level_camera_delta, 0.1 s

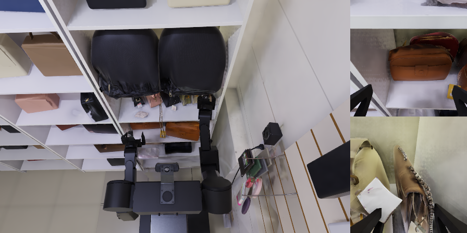R 173 994 744, 16 13 98, 99 -8 -15, 60. L -290 1183 577, -3 34 94, 100 1 3, 99. Camera 1446, -2 86 51, 100 2 0

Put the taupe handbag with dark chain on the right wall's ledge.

R504504523498500502501 L500500500500500500499
